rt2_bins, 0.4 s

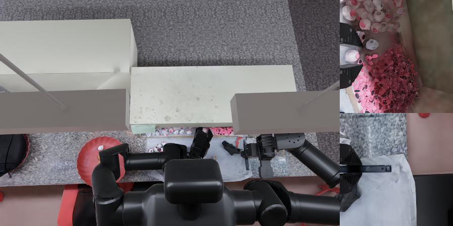R 205 -329 53, 0 0 -100, 3 100 0, 14. L 338 -136 38, 70 -31 -65, -41 -91 0, 31. Camera 50 54 1283, 30 -1 -95, -4 -100 0

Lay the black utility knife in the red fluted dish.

0 129 178 180 130 160 42 255 96 147 186 131 133 109 182
